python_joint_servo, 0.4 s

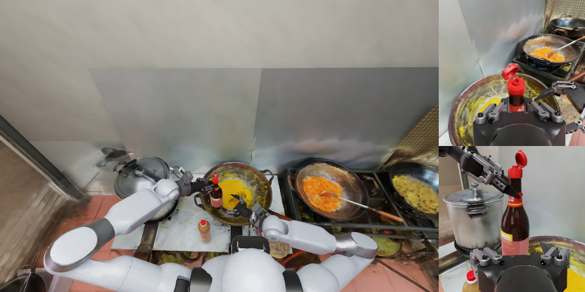R joints -6 35 -43 137 78 -23 29, 420 57 419, 63 69 -34, 74 -67 1, 89. L joints 73 39 -39 -121 -107 10 19, 465 107 503, 46 -67 -58, -82 -57 0, 27. Camera -83 59 1382, 68 3 -73, 2 -100 -2
right.servo_j([-0.111, 0.613, -0.748, 2.393, 1.359, -0.396, 0.506])
right.gripper.move(0.089)
left.servo_j([1.275, 0.677, -0.675, -2.117, -1.874, 0.167, 0.338])
left.gripper.move(0.027)

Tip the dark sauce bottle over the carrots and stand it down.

right.gripper.move(0.090)
left.servo_j([1.275, 0.675, -0.679, -2.114, -1.874, 0.162, 0.336])
left.gripper.move(0.000)
